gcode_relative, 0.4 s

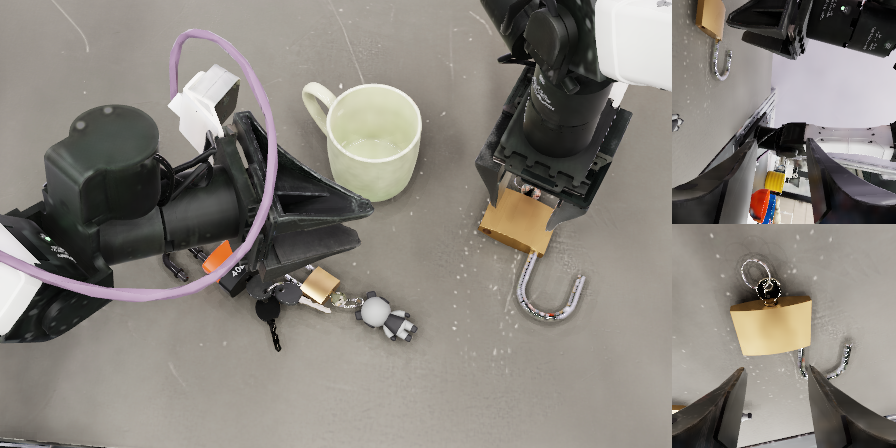R 285 -146 61, 14 -9 -99, -43 -90 2, 49. L 205 15 152, 42 -88 -22, 9 -20 98, 41. Camera -114 -10 728, 48 5 -88, 8 -100 -1

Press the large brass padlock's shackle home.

T1 G91 G1 X0.3 Y0.6 Z-0.1 A0.3 B-0.2 C-0.4 S85.3
T2 G91 G1 X-0.5 Y0.6 Z-0.2 A0.0 B0.0 C0.0 S40.5
